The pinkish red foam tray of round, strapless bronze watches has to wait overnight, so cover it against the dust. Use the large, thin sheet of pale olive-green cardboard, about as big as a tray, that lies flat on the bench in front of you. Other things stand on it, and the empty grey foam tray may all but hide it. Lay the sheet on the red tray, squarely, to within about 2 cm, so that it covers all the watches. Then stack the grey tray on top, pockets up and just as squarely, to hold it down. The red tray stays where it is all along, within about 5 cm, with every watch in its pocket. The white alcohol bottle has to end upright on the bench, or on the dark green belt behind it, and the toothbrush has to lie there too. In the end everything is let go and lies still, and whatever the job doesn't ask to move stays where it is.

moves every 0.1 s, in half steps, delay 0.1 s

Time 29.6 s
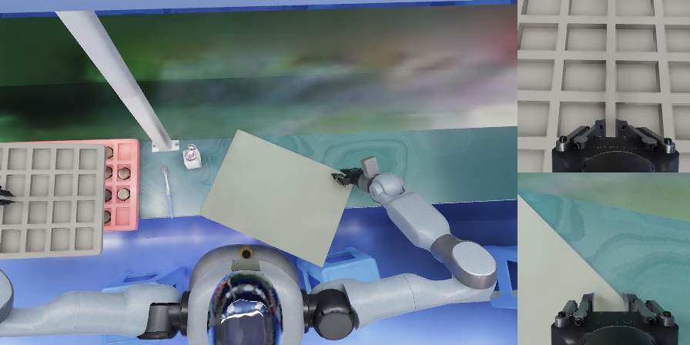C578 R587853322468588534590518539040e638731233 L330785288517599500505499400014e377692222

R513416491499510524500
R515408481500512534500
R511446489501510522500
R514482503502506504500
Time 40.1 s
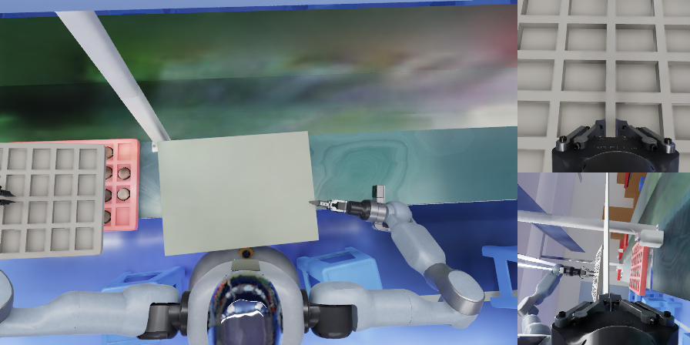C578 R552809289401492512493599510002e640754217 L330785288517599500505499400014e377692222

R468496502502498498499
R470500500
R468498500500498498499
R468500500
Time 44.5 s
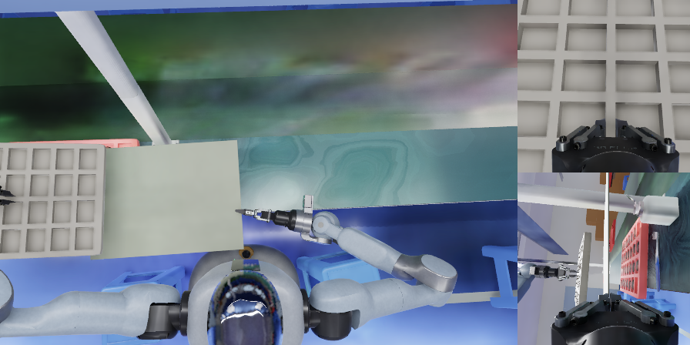C578 R491812281401500516501600506002e633773228 L330785288517599500505499400014e377692222

R468498492500502502499
R468496490
R471498488
R482496493
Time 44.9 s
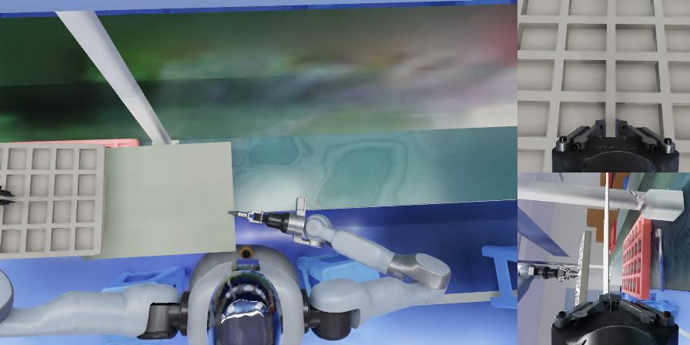C578 R486812280401500517501600505002e632777229 L330785288517599500505499400014e377692222

R482498495
R474498495
R468496492500502500499
R468496494
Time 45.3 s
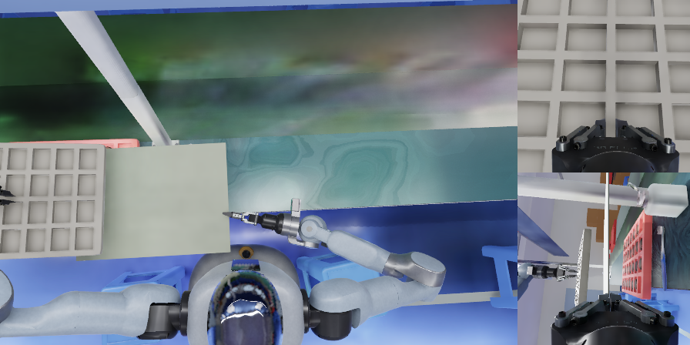C578 R481812279402500518501600506002e630781230 L330785288517599500505499400014e377692222

R468496492
R470496492
R470496494
R470496494498500500499
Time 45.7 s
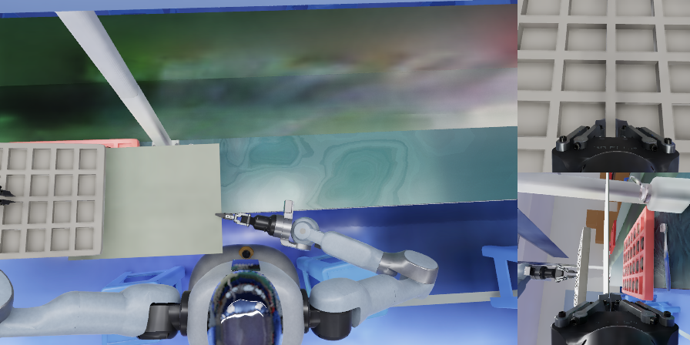C578 R475812278402500518501600505002e627785232 L330785288517599500505499400014e377692222

R482496497
R480496497
R474498497
R470498496
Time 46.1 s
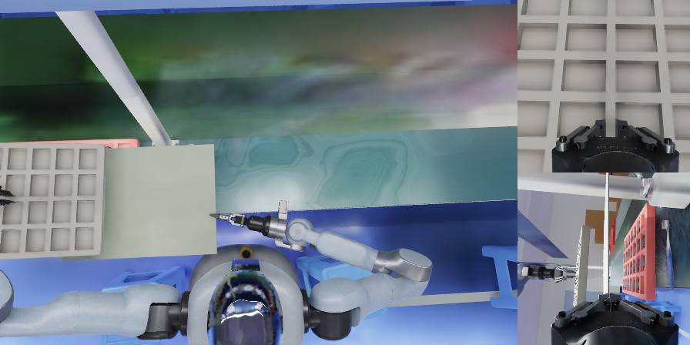C578 R471812278402500518501600504002e624789233 L330785288517599500505499400014e377692222

R470498498
R470498498
R472500499
R472500499
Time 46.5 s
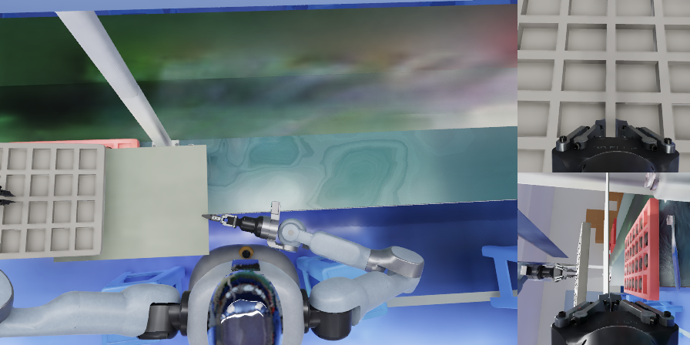C578 R465812277402500518501600504002e621793235 L330785288517599500505499400014e377692222

R472500499
R482500499
R482500501498498500499
R476502501
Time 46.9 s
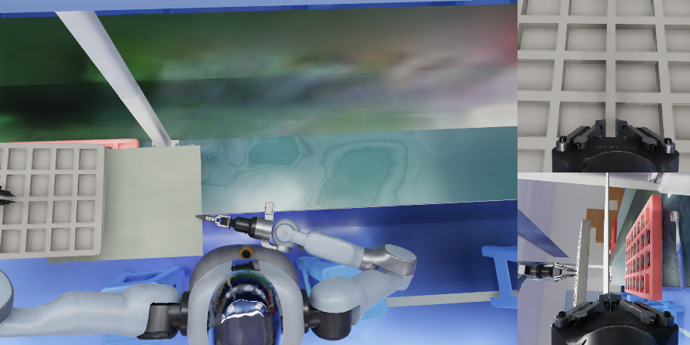C578 R460812277402500518501600504002e617797237 L330785288517599500505499400014e377692222

R470500498
R472500499
R472500499
R470500498
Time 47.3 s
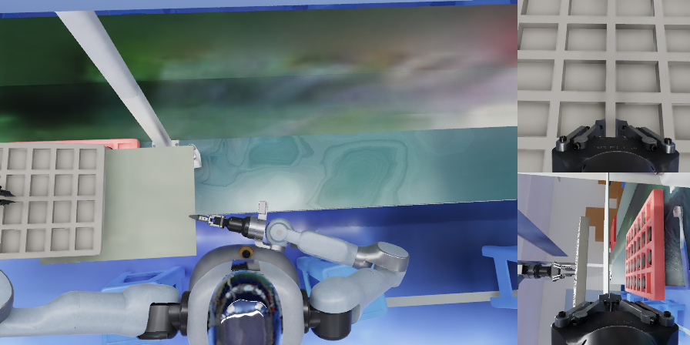C578 R453812276401500517501600503002e612801239 L330785288517599500505499400014e377692222

R470500498
R472500501
R484500501
R482500501
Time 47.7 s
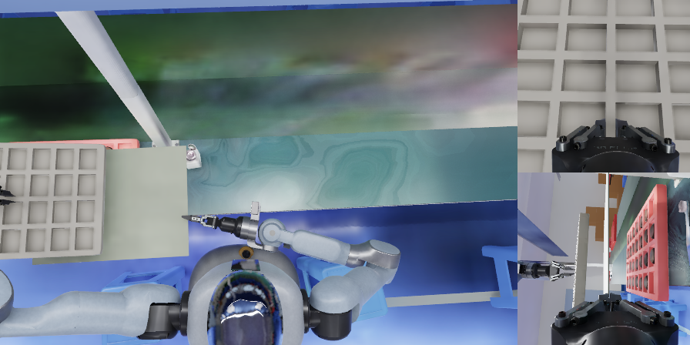C578 R448811276401500517501600503002e608805241 L330785288517599500505499400014e377692222

R476502501498500498499
R470500496
R472500499
R470500498
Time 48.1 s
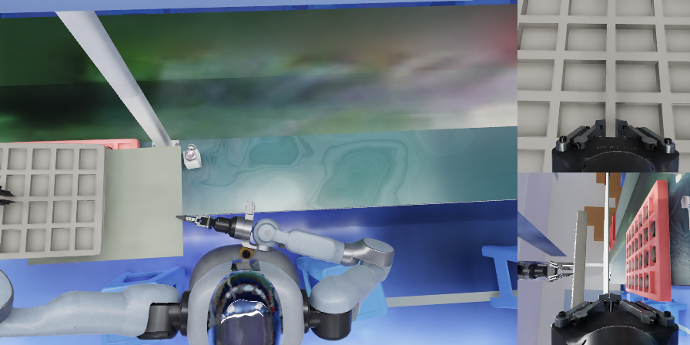C578 R444812276401501517501600502002e604807242 L330785288517599500505499400014e377692222

R472502501
R472502499
R472502501
R482500501
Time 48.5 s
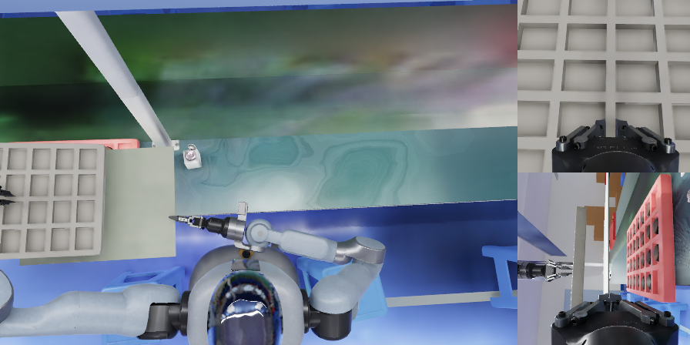C578 R438812276401501517501600502002e599810244 L330785288517599500505499400014e377692222

R482502501
R476506499500498500499
R470506498
R472506501
